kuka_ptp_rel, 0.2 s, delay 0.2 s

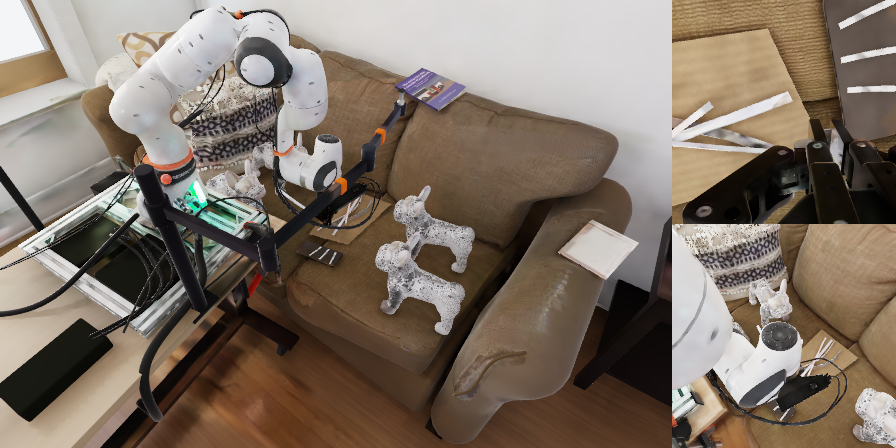R joints -61 52 6 -125 -61 173 -75, 306 -320 117, -4 0 -100, -98 21 4, 11. Camera -531 -898 1138, 59 38 -71, 55 -84 0

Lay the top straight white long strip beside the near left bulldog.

PTP_REL {A1 6.13, A2 0.39, A3 -3.62, A4 -1.14, A5 -0.54, A6 3.36, A7 4.17}
GRIP(0.1)
